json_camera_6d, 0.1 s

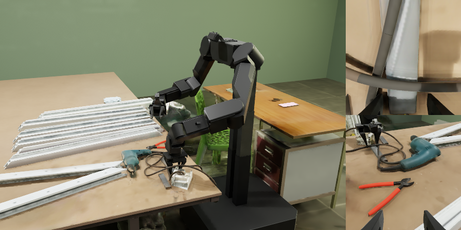R -99 11 2018, -9 53 -84, -100 -3 9, 40. L 10 262 1627, -1 92 39, 93 -14 35, 43. Camera 820, 0 -94 -34
{"right": {"position": [-0.099, 0.011, 2.018], "rotation": [-0.021, -0.848, -0.530, -0.996, -0.030, 0.088], "gripper": 0.040}, "left": {"position": [0.010, 0.262, 1.627], "rotation": [-0.376, -0.363, 0.853, 0.927, -0.136, 0.350], "gripper": 0.043}}

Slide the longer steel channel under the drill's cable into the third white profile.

{"right": {"position": [-0.099, 0.011, 2.018], "rotation": [-0.022, -0.847, -0.530, -0.996, -0.031, 0.089], "gripper": 0.041}, "left": {"position": [0.010, 0.267, 1.629], "rotation": [-0.381, -0.358, 0.853, 0.925, -0.137, 0.355], "gripper": 0.043}}
